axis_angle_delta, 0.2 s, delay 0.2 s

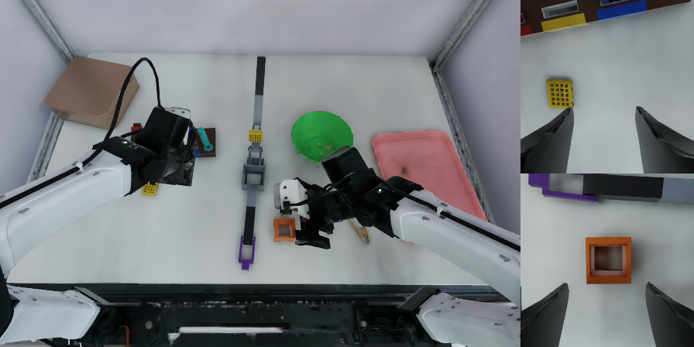R 197 -87 73, -1 70 -71, 100 2 0, 67. L 319 196 81, 54 6 -84, -10 -99 -13, 58. Camera 1 4 715, 44 -2 -90, 0 -100 2

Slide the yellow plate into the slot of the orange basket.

right position: 0.0 0.0 0.0; gripper: 6.8
left position: -1.7 6.6 -2.8; rotation: -0.21 0.98 -0.04 20.1; gripper: 5.8
